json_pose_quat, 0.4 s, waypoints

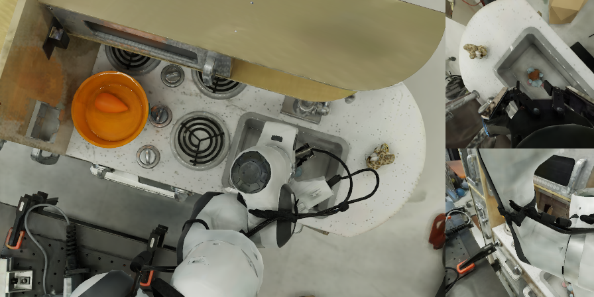R 587 -338 31, 16 -27 -95, -72 62 -30, 65. Camera 482 -217 1335, 7 2 -100, 31 -95 0
{"arm": {"position": [0.587, -0.338, 0.031], "rotation": [0.016, -0.404, 0.901, -0.159], "gripper": 0.065}}

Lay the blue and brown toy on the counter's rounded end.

{"arm": {"position": [0.585, -0.339, 0.020], "rotation": [0.010, -0.401, 0.903, -0.153], "gripper": 0.066}}
